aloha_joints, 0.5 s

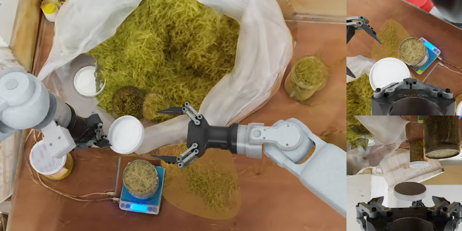R joints -150 -30 104 110 -106 -8 36, 396 43 231, 1 98 -21, -100 1 -1, 101. L joints 96 32 -72 -115 -35 -13 62, 367 142 213, 0 -41 -91, -61 72 -32, 0. Camera 133 -27 1250, 29 3 -96, 10 -100 0
[1.670, 0.554, -1.262, -2.010, -0.616, -0.226, 1.088, 0.00, -2.622, -0.523, 1.810, 1.923, -1.843, -0.135, 0.622, 1.00]

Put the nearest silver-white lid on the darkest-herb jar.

[1.671, 0.553, -1.263, -2.009, -0.616, -0.226, 1.088, 0.00, -2.647, -0.640, 1.810, 1.928, -1.845, -0.117, 0.508, 1.00]
